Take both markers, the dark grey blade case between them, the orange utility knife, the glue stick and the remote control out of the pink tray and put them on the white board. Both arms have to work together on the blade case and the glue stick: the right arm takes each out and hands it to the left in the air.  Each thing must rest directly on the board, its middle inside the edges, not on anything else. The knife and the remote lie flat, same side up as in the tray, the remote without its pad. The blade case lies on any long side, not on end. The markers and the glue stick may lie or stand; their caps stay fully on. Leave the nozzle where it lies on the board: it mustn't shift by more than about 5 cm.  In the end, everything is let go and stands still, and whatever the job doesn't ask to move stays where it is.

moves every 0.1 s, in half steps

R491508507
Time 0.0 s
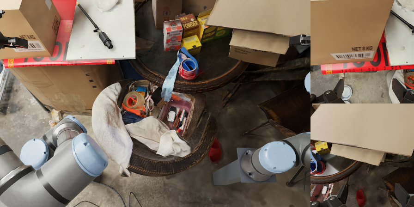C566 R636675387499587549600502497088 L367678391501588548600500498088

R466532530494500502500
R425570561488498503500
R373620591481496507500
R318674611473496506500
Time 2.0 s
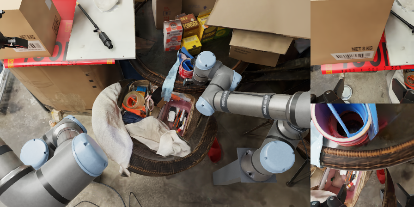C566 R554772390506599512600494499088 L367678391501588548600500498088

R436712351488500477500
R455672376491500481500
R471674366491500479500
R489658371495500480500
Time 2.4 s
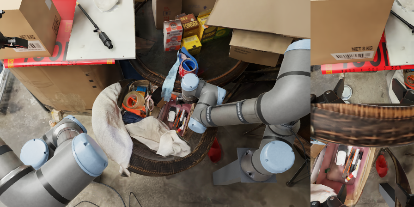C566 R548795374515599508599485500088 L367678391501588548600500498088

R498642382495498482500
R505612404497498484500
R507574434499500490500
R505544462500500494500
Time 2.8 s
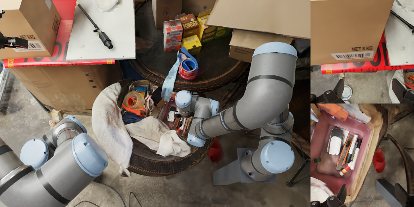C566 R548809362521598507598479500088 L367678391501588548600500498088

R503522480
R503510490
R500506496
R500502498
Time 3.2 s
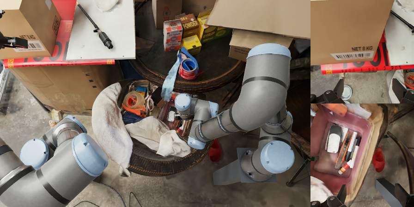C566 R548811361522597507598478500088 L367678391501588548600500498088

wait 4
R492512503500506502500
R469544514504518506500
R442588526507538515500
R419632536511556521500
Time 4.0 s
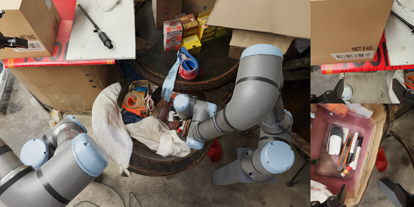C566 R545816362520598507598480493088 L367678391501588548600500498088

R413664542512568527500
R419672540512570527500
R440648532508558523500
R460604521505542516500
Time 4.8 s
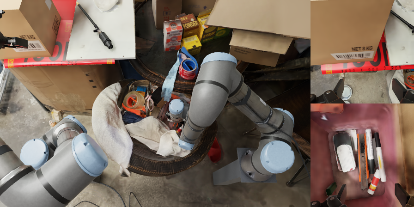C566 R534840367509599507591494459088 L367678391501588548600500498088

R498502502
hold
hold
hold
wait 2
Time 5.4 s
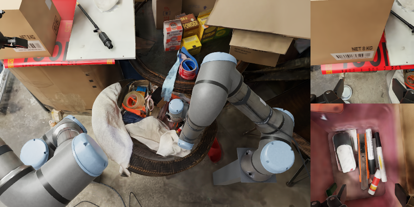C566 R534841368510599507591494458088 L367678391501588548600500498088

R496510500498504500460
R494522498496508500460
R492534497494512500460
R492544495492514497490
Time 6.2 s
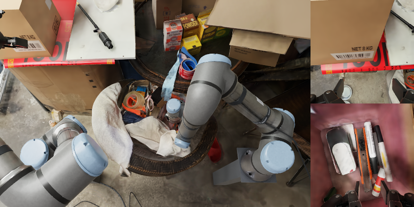C566 R532848367511599501587491451041 L367678391501588548600500498088

R490550497490516497500
R490548497490516497500
R494550498492512497500
R496550498496508498500
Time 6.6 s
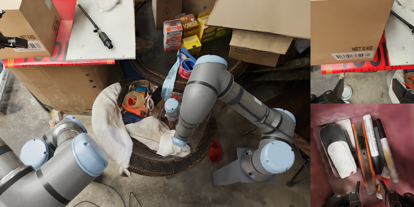C566 R530854367512599497583488446040 L367678391501588548600500498088

R498540498
R500534498
R500530498
R500524498
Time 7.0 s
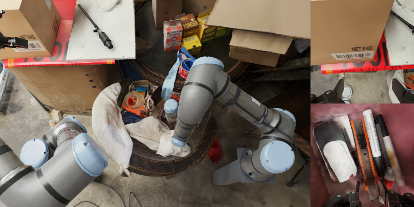C566 R530858367512599496582488445040 L367678391501588548600500498088

R500522498
R502516498500492502500
R502510498502480504500
R504504498502472504500
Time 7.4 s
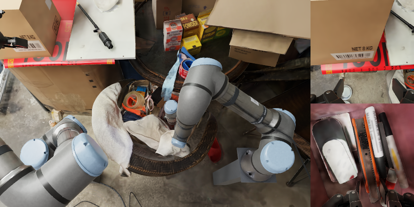C566 R530860367512599497584488447040 L367678391501588548600500498088

R506502496502466502500
R506502496502474502500
R504502496500482500500
R504502498500490500461
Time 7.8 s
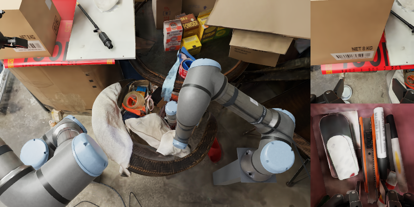C566 R531860366511599498590490457040 L367678391501588548600500498088

R504502498500494500461
R504502498500498500461
hold
R502502500500500500473
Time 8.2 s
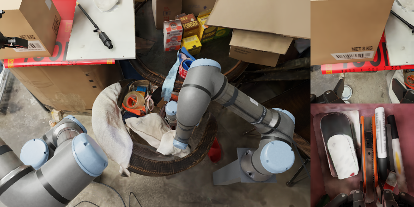C566 R531860366511599499590490459028 L367678391501588548600500498088

R502500500500500498473
R502494500500500498473
R502488500
R498476500
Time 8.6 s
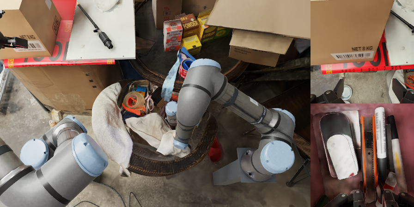C566 R531860366512599499590489459028 L367678391501588548600500498088

R494464500
R492464501
R490458501
R492456501
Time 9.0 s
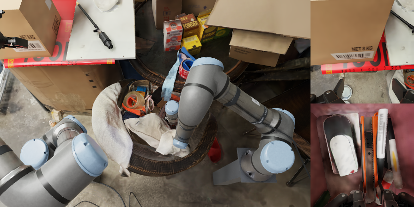C566 R531856366512599499590488459028 L367678391501588548600500498088

R492452501
R492448501
R492448501
R492458501
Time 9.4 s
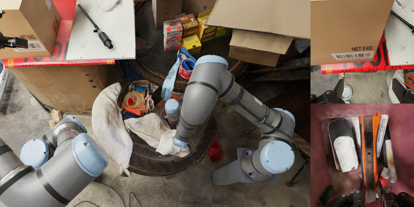C566 R531851366512599499590488459028 L367678391501588548600500498088

R492470501
R494480502
R494488502
R496492502
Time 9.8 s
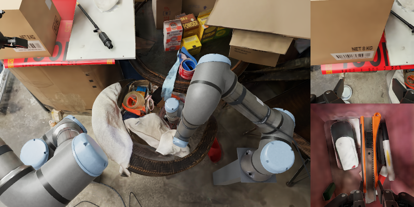C566 R530848366512599499590489459028 L367678391501588548600500498088

R496494502
R496496502
hold
hold
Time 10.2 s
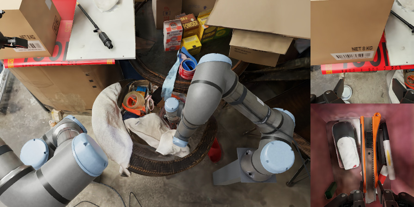C566 R530847366511599499590489459028 L367678391501588548600500498088

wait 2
R500484494500496500490
R502436476498490498490
R507378452496480496490
R521332429494472494490
R534314420495468492490
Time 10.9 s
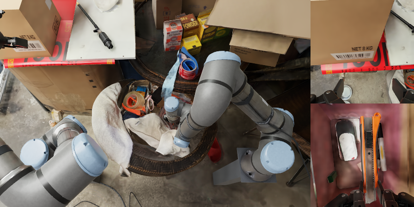C566 R530835362513599498593487465028 L367678391501588548600500498088

R537340426497472492490
R532386446496478494490
R522432468498486496490
R515466483500492498490
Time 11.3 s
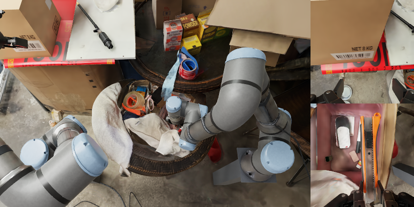C566 R534819355516599498595485474028 L367678391501588548600500498088

R509484493
R506494496
R504498498
hold
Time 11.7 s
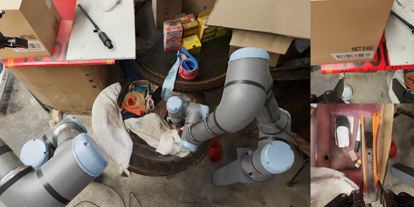C566 R535818354516599499596484475028 L367678391501588548600500498088

hold
hold
R488484503
R461442507500498506490
R427374515499494512490
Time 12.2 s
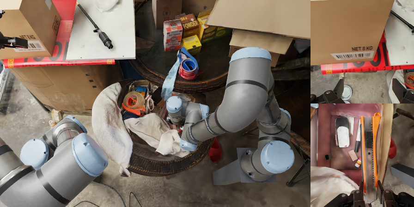C566 R533816354516599499596485476028 L367678391501588548600500498088

R396294519501492520490
R411316516501492518490
R411258514500490522490
R423210509502488526490
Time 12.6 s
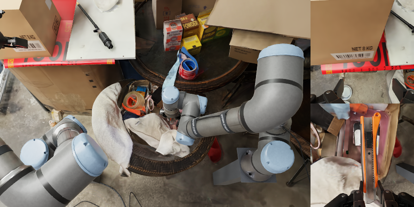C566 R522792356508600500598492479028 L367678391501588548600500498088

R443258506500490522490
R462222499502490524490
R482294497501492518490
R499272492501492518490
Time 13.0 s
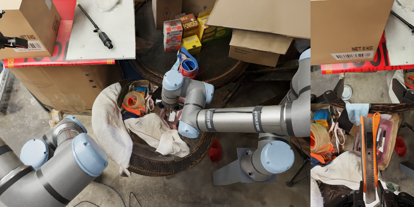C566 R516761357498600501599502484028 L367678391501588548600500498088

R513278487501492518490
R519306487501492516490
R519358489501494512490
R515412493501496508490
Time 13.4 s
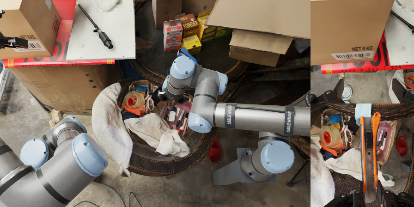C566 R518739355492600501599508487028 L367678391501588548600500498088

R508452497
R502476498
R500488500
R498494500
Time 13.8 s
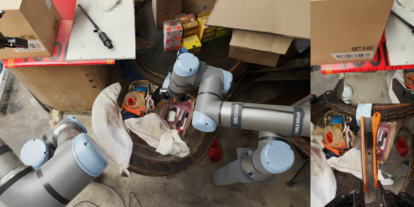C566 R519735355491600501599510488028 L367678391501588548600500498088

hold
hold
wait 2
R496498502
R483492511500496498490
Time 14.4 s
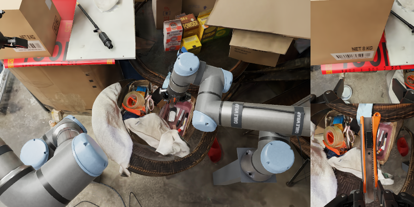C566 R518734355490600501599510488028 L367678391501588548600500498088

R464480524500492498490
R441468540500486496490
R418454558502478496490
R398444577502472496490
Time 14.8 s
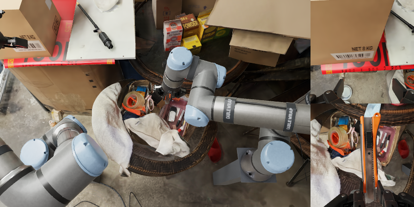C566 R512730359491600501599509493028 L367678391501588548600500498088

R381436596502468494490
R368434611502462494490
R361434626502460494490
R360438636502456494490
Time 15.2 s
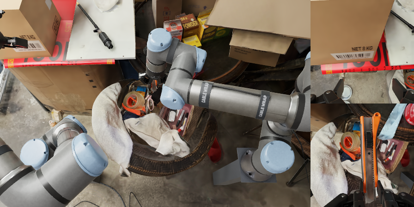C566 R496722371493600501599507508028 L367678391501588548600500498088

R363446647503454492490
R371456653503452492490
R381466656503452492490
R395478655502452494490
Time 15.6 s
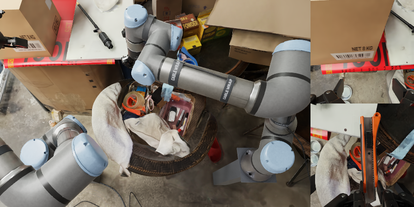C566 R480715389496600501596504528028 L367678391501588548600500498088

R409488650500454494490
R424498643500458494490
R439506630500460494490
R454512617500464494490
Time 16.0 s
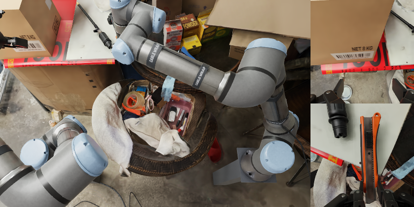C566 R470714406498600500589502545028 L367678391501588548600500498088

R467514600500470496490
R478516581498476496490
R486514559498482496490
R493510538500488498490
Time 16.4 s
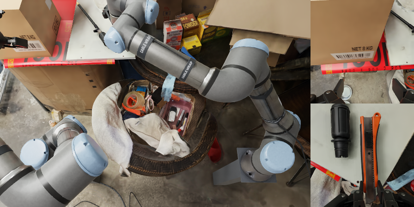C566 R466715417499600500584501555028 L367678391501588548600500498088

R496508522500494498490
R499506512
R502506506
R502506504
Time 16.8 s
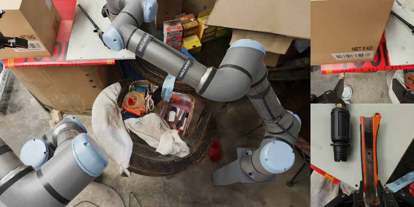C566 R466715418499600500583500556028 L367678391501588548600500498088

R502506502
R502504502
R500504502
hold
hold
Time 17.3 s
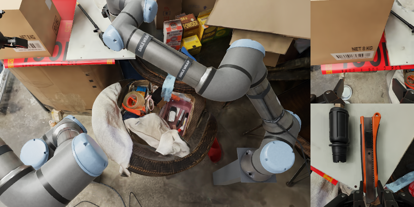C566 R466716419500600500583500556028 L367678391501588548600500498088

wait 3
R500510500
R500520500
R500522500
R502522498
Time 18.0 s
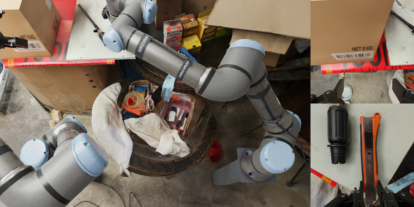C566 R466718419500600500583500556028 L367678391501588548600500498088

R502518498
R502512498
R500508498
R500504500
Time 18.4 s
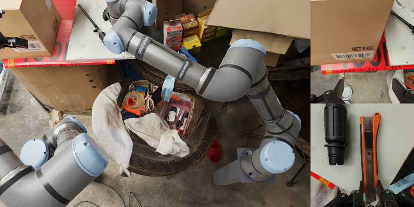C566 R466720419500600500583500556028 L367678391501588548600500498088

hold
R500498500500500502514
R500498498500500500513
R502498498500500500513
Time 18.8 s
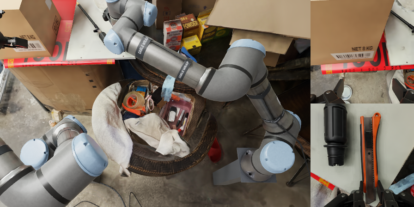C566 R466721419500600500583500556028 L367678391501588548600500498088

R502496498500500500513
R502488498500500500511
R500482498
R500472500
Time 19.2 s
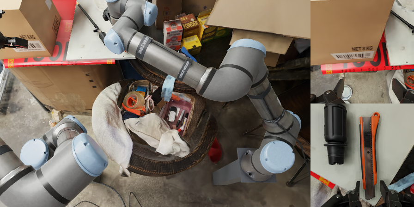C566 R466720419500600500583500556041 L367678391501588548600500498088

R498462500
R498456500
R498464500
R498466500500500500462
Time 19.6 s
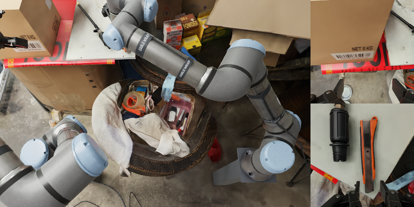C566 R466714419500600500583500556041 L367678391501588548600500498088

R498464500500500500462
R498474500500500500462
R498482500
R498492500498500500474
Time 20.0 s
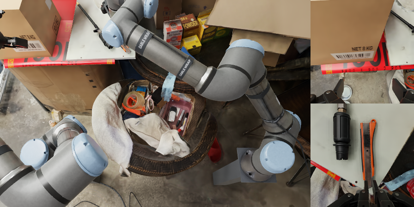C566 R466710419499600500583500556007 L367678391501588548600500498088

R498500500498500500491
hold
R500504502
R500504502
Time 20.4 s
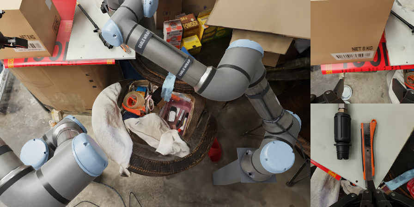C566 R466710418499600500583501556003 L367678391501588548600500498088

R500504502
hold
hold
hold
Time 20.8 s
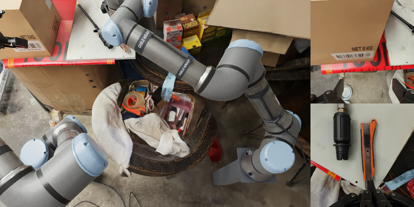C566 R466710419499600499583501556003 L367678391501588548600500498088

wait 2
R498500498
R497502492502502502498
R491506481504506504498
R488512469504512506498
R487514455505518508498
